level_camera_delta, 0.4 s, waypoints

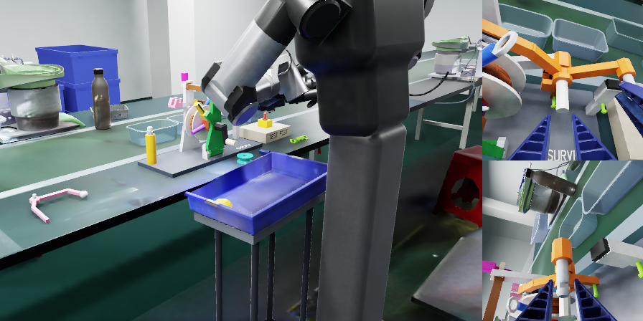R 1 314 1514, -95 20 23, 27 91 31, 24. L -23 330 1436, -58 46 67, 63 -26 73, 24. Camera 473, 0 33 94, 100 -1 0

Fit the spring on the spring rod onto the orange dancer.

R515497496500500500499 L507495493500501500501
